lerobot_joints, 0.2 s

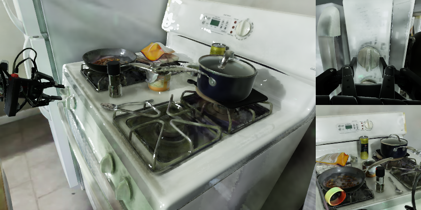R joints -46 -56 117 -136 -68 156 67, 356 412 -54, 93 -4 -36, 36 -5 93, 49. Camera 227 -363 342, 54 66 -53, 79 -61 5
{"j1.pos": -46.2, "j2.pos": -56.1, "j3.pos": 116.9, "j4.pos": -135.7, "j5.pos": -67.8, "j6.pos": 155.9, "j7.pos": 66.6, "grip.pos": 55}

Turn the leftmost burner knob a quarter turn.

{"j1.pos": -45.4, "j2.pos": -55.5, "j3.pos": 116.8, "j4.pos": -136.3, "j5.pos": -67.1, "j6.pos": 155.2, "j7.pos": 65.8, "grip.pos": 54}
